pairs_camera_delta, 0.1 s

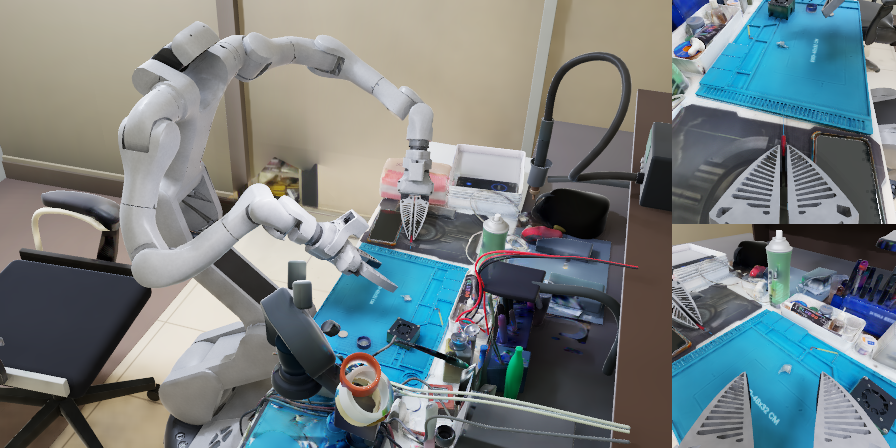R 119 128 1855, 70 43 57, 33 51 -79, 92. L 214 30 2119, -8 100 -1, -99 -8 12, 5. Camera 1244, 0 -83 -56

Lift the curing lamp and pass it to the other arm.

R: position x=-4 y=+15 z=-10 rotation rx=+0.6 ry=+7.8 rz=+5.2 grip=+2 | L: position x=+0 y=+0 z=+0 rotation rx=+0.0 ry=+0.2 rz=-0.1 grip=-3
